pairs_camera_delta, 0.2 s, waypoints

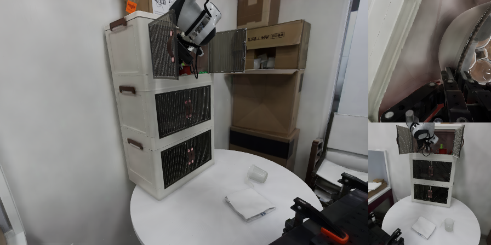R -101 -251 861, -64 55 54, -70 -71 -11, 9. Camera 612, -5 -96 -29

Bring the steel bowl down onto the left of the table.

position x=+17 y=-12 z=-20 rotation rx=-0.3 ry=+0.0 rz=-0.1 grip=-9
